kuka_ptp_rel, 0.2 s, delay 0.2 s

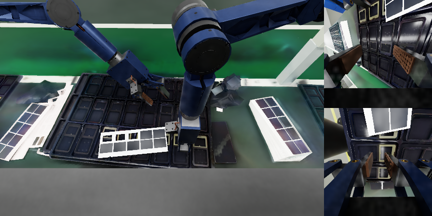R joints -154 -75 98 -66 76 11, 195 -56 71, 0 0 -100, 100 -6 0, 25. L joints -6 44 -99 50 -48 -49, 332 16 113, -13 -61 -79, 4 79 -61, 63. Torso joints 46. Base. Head 0 57. Camera 22 2 533, 55 1 -84, 0 -100 -1

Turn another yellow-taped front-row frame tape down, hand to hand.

R: PTP_REL {A1 -1.39, A2 -0.07, A3 0.25, A4 -1.44, A5 -0.38, A6 0.40}
R: GRIP(26.1)
L: GRIP(65.3)
